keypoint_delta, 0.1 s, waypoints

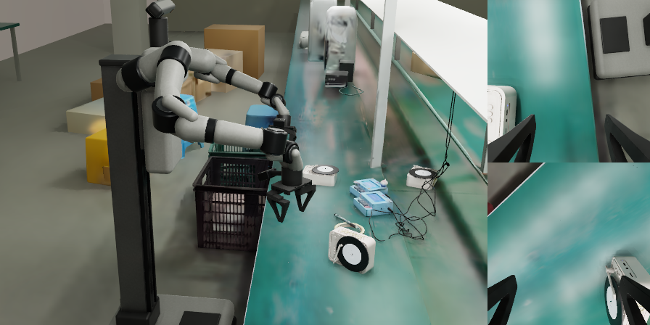R 131 679 1457, 1 100 0, 69 -1 73, 89. L 142 721 2116, -11 88 -46, -97 0 23, 60. Base. Camera 840, 0 34 94, 100 0 0

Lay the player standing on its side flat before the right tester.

R500499499502501502502500501 L500500501496500499505499497 B510502500
